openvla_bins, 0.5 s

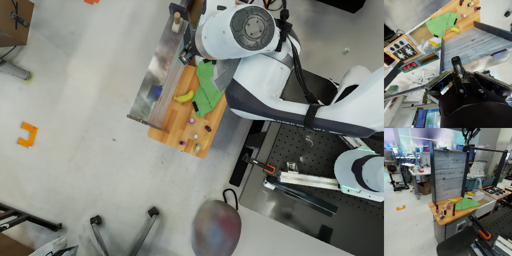R 0 -224 750, -28 -20 94, -73 68 -8, 15. Camera 1259, 0 -5 -100

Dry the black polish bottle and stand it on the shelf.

89 109 118 128 127 127 0
